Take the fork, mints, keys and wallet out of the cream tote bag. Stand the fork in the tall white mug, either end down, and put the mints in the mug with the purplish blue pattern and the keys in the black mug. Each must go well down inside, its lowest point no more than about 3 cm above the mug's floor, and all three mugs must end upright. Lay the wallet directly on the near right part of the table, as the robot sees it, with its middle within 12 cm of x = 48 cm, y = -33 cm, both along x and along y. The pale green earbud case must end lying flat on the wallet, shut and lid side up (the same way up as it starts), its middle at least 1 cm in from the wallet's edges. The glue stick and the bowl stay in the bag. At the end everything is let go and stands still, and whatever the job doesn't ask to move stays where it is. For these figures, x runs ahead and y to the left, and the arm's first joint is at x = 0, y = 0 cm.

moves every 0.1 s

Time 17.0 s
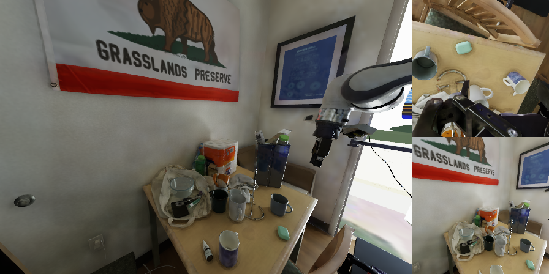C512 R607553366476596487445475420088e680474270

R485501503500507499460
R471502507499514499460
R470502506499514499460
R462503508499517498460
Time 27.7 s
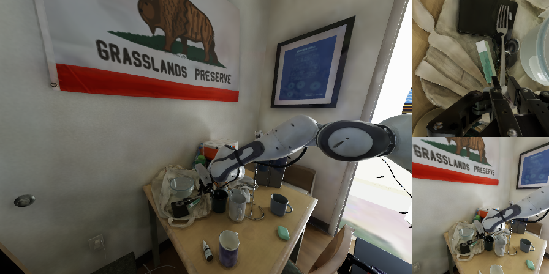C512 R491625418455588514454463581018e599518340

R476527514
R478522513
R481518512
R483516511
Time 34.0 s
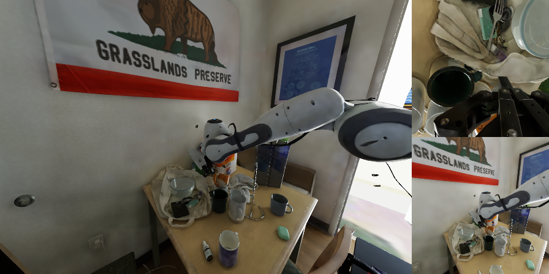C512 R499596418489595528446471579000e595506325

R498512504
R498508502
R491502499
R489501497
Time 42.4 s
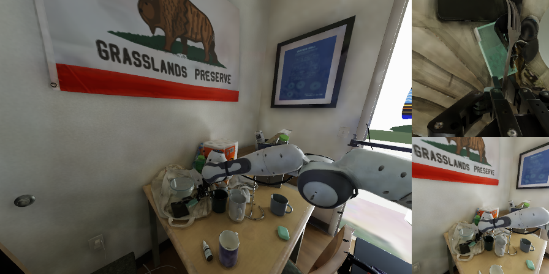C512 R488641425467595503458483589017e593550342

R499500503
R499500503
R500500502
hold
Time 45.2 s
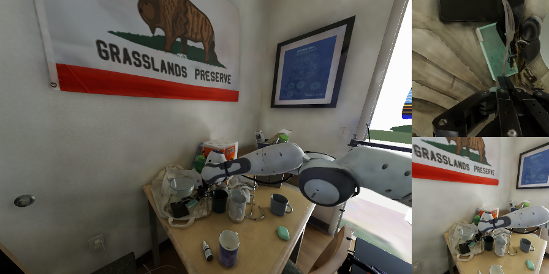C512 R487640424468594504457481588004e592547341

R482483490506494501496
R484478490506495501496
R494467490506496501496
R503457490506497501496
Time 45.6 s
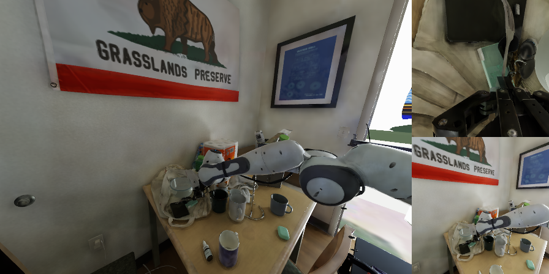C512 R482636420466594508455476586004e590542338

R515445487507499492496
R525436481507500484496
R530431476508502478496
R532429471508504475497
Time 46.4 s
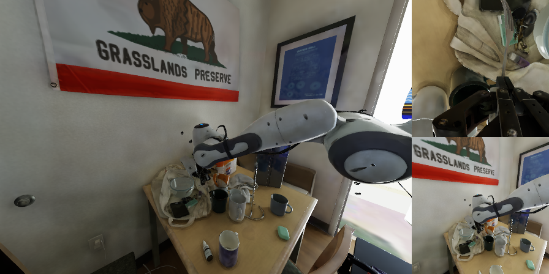C512 R498600408506597523449483584004e588514321

R530442479510504475497
R528445481511504475497
R531452482511503475497
R533457482511503476497
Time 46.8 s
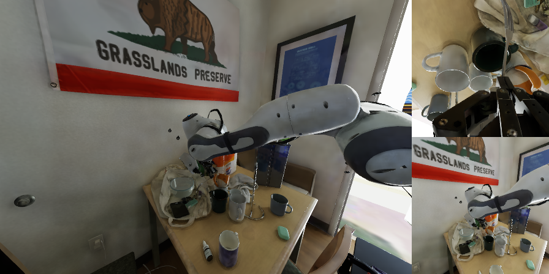C512 R510585401532590530449490585004e587510314

R536468484511502478497
R537475485510502479497
R535483486509502482497
R537488487508502482497
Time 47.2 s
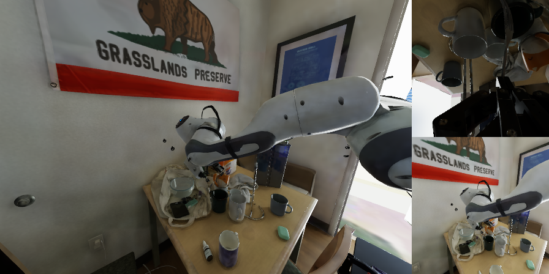C512 R523579397552578536450494586004e586507308

R539492488508501482497
R534493490507501485497
R534497494507500484497
R534498497507500484497
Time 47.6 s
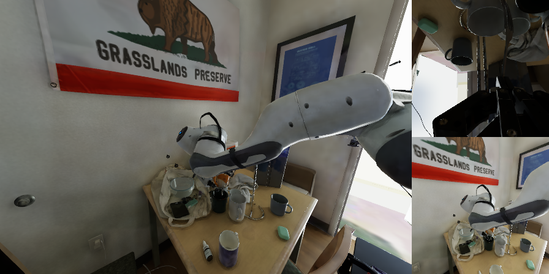C512 R536580395566565538451498587004e587506304

R532499500507500485497
R525501506507500487497
R516501509506500489497
R508501512506499491497
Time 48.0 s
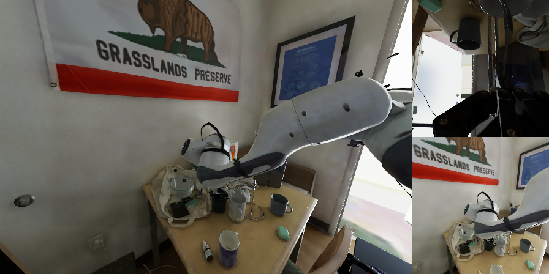C512 R547582397574554539453501588004e586505302

R502501513506499493497
R497502512505498494497
R494501511505498495497
R493501511505498495497
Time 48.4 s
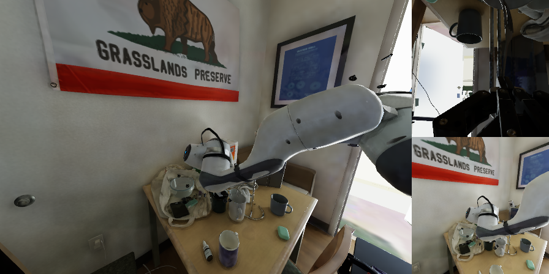C512 R551583399578549540454502589004e585507302

R492500511504498495497
R492500511504498495497
R491500511504498496497
R489499510504498497497
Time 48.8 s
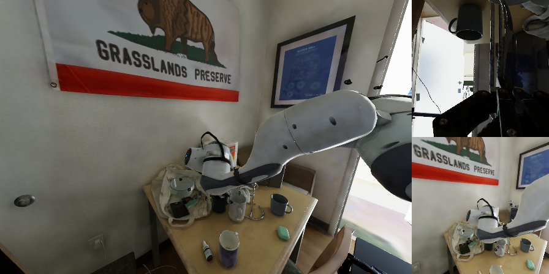C512 R553584400580546540454502589004e584509303

R487498508503497498497
R485497507503497499497
R484496506503497499497
R484496506503497499497
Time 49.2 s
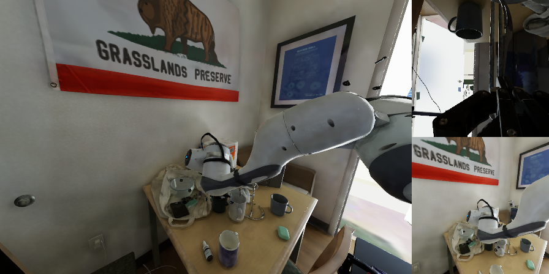C512 R553584401580545540454502589004e584509303

R484497506503497499497
R484497505502498499497
R486498503
R489499502
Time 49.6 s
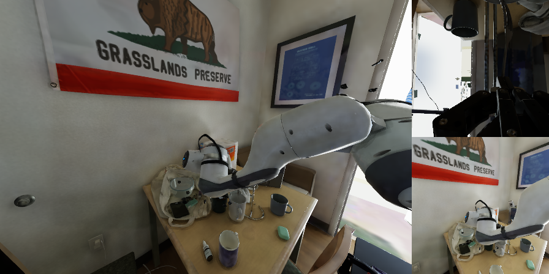C512 R550584402580543542453500588003e583511303

R493499502
R497499502
hold
hold
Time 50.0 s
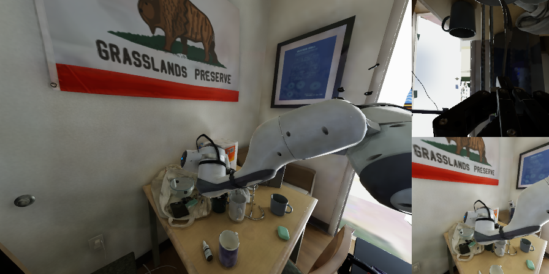C512 R549584403580543543453500588003e582513304

R502499499
R501500498
R501500497
R501500498
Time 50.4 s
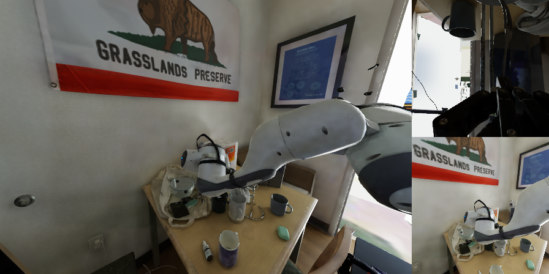C512 R549584403580543542453501588003e582513304

R501500498
R502499498
R502499498
R502499498
R502499498
R502499498
R502499498
R501499499
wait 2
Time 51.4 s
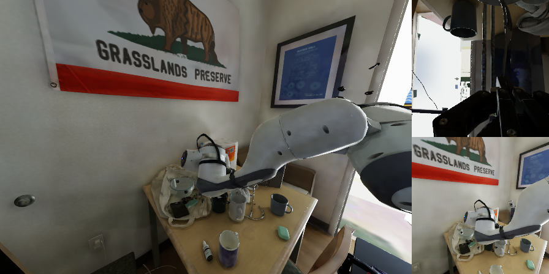C512 R549584402580543542453501588003e583513304

hold
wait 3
R500511500
R501521500
R500536500
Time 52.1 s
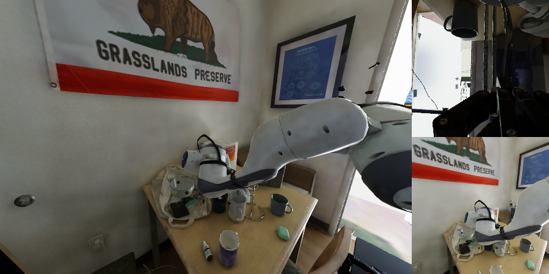C512 R550585402580543542453502588003e582513304

R498548501
R497547501
R497547502
R496544503502501503497
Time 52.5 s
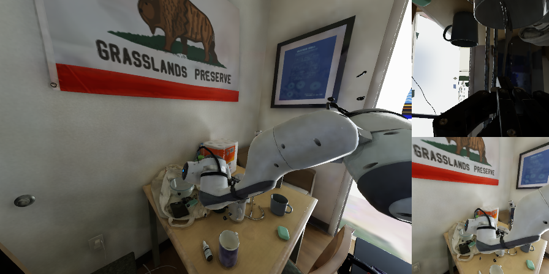C512 R550595401580541544451503587003e581516304

R496540504501502503497
R496536503501502503497
R496530503501502503497
R495527503501502504497
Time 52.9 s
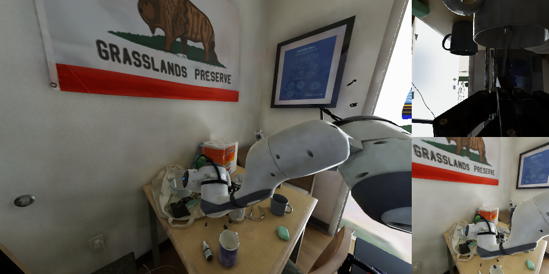C512 R551603401580541544451502587003e579520304

R494524503501502504497
R494523503500502504497
R495523504500502503497
R495523504500502503497
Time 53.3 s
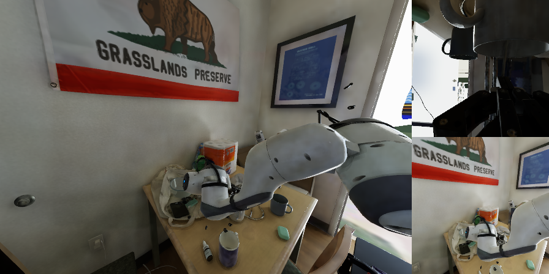C512 R551606401580541544451502587003e579521304

R494523504501502503497
R494520504501502503497
R493517504501502503497
R493515504501502503497
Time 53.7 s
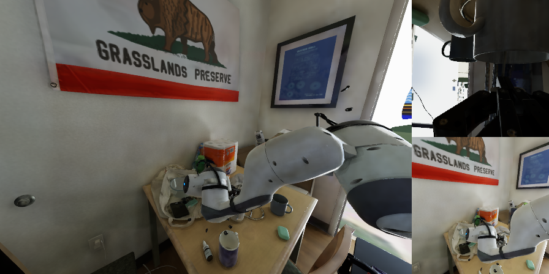C512 R551608401580541544451502587003e578522305

R493513504501502504497
R493513504501502504497
R494513503500502504497
R495511503500502503497
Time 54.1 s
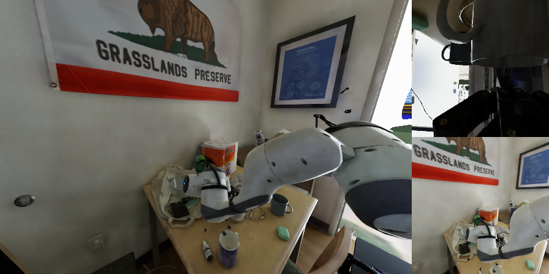C512 R550610401579543543451501587003e578523305

R496508503
R497504502
R498501501
hold
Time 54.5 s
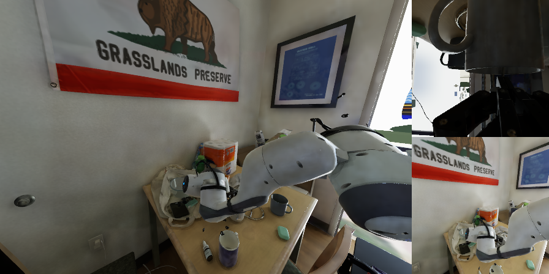C512 R549612402579544543452500588003e578525307

R500498498
R501498498
R502498498
R502498498
R502498498
R502498498
R502498498
R502498498
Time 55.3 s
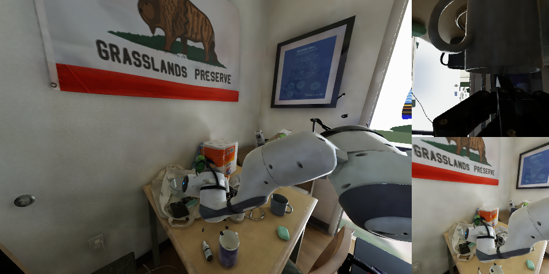C512 R549612402579544543452500588003e578525306

R501498498
R501499498
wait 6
R501499500500500500540
R501499500500500500540
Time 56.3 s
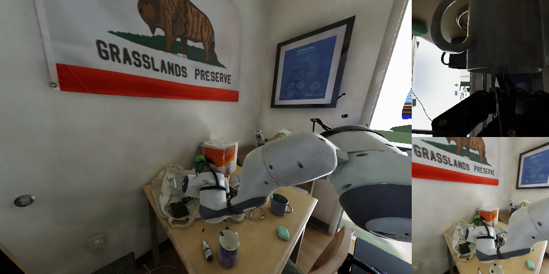C512 R549612402579543543452500588010e578525306

R500499500500500500540
R500499500500500500540
R500499500500500500540
R500500500500500500540
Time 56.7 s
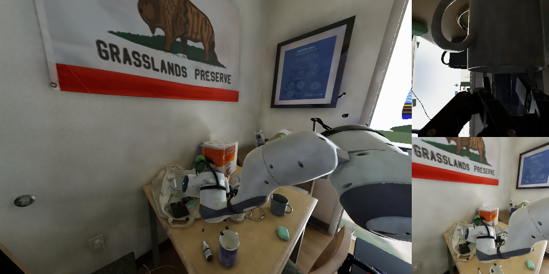C512 R549611402579544543453500588044e578525306

R500500501500500500540
R500500501500500500539
R500500501500500500530
R500500501500500500522
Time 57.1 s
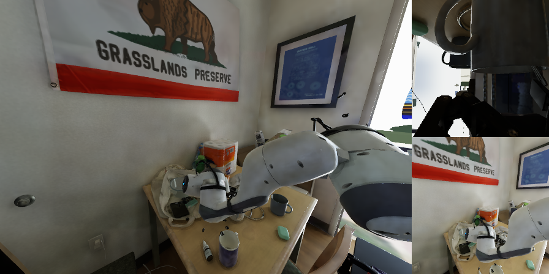C512 R550611402579544542453500588079e578525306

R499500501500500500513
R499500501500500500505
hold
hold
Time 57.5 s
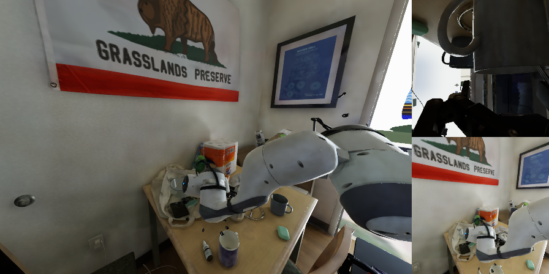C512 R550611402579544542453500588087e578525306

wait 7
R492485497
R486470494
R476466493498495501500
R470468492496491501500
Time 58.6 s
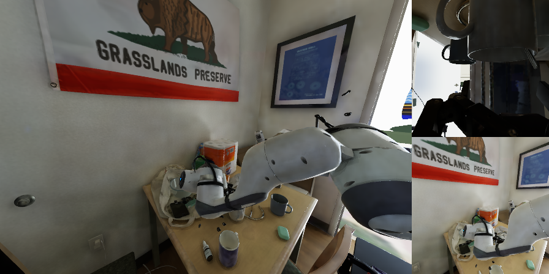C512 R545605400578545543452500587087e578524306

R463482494494486501500
R459495496493482501500
R462504500493482501500
R465509502492479501500
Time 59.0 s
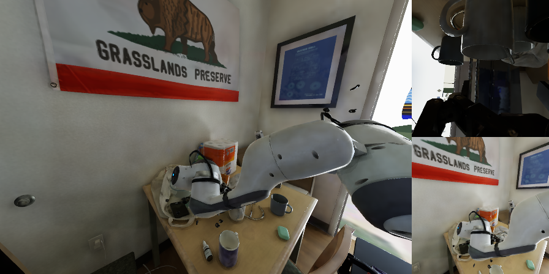C512 R534603398570551550440504580087e579521303

R468510504491477502500
R467509503490474503500
R467509500489473503500
R466509497488473503500
